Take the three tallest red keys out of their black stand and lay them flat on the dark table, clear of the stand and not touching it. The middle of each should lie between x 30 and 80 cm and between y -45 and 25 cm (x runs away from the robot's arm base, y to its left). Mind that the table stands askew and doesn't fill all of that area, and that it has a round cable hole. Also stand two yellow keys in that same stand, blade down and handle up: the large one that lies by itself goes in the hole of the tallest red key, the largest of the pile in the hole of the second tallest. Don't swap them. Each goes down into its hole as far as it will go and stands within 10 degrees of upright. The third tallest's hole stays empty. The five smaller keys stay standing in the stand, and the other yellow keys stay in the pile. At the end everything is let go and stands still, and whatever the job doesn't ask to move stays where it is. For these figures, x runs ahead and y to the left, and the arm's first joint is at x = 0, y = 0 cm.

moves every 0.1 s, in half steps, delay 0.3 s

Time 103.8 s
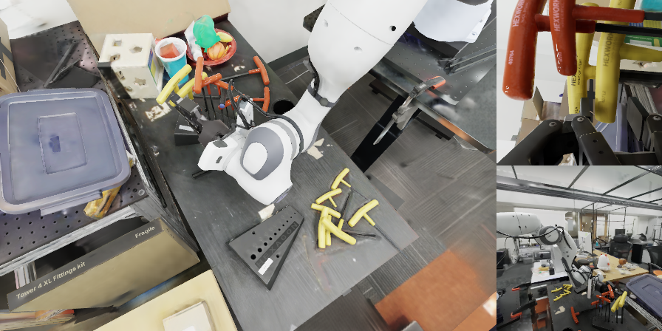C563 R456634363428495569504599511038e568543358

R558500467
R542500489500506498500
R523500509500508498500
R514500520500508498500
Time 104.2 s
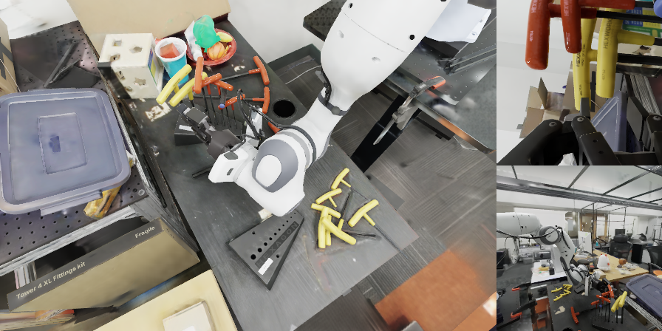C563 R463633353426494567503599512038e571543354

R513500522498508498500
R514500520498508498500
R512500516498508498500
R509498509
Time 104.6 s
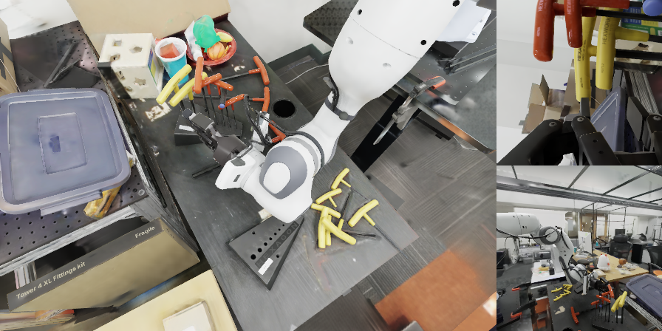C563 R464633352426494567503599512038e572543353

R506498503
hold
hold
hold
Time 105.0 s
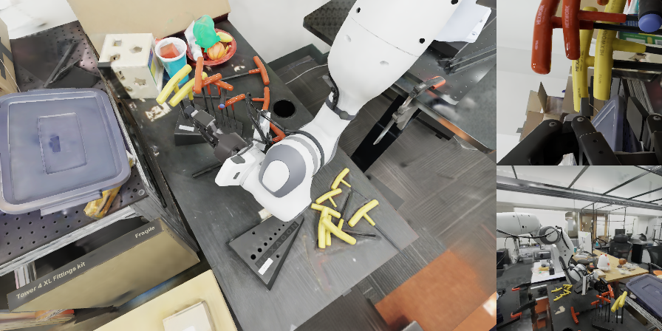C563 R466633354428494570503599512038e571543353

hold
hold
hold
hold
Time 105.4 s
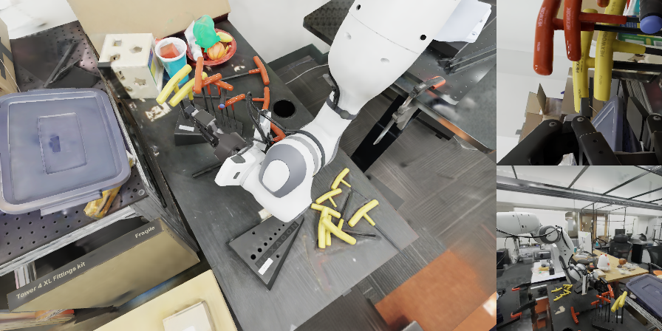C563 R466633354429495570504599511038e571542354

hold
hold
hold
hold
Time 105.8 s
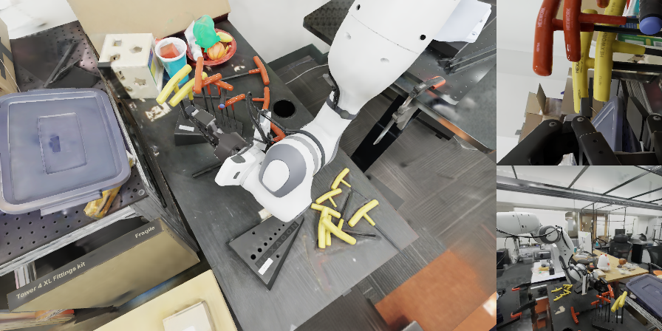C563 R466633354429495570504599511038e571542354

hold
hold
hold
hold
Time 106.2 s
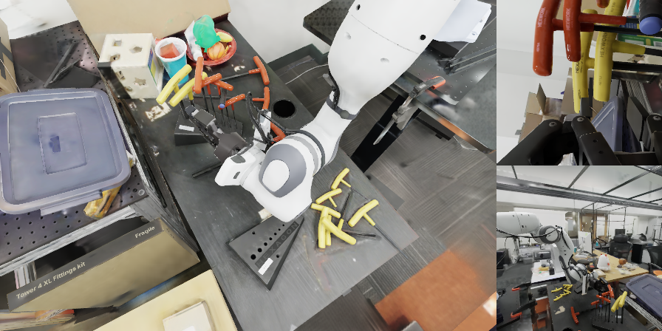C563 R466633354429495570504599511038e571542354

hold
hold
hold
hold
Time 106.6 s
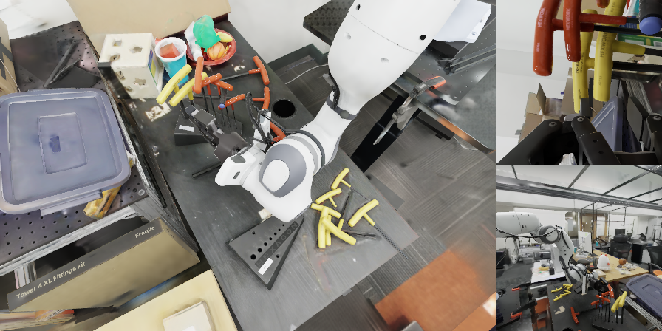C563 R466633354429495570504599511038e571542354

done
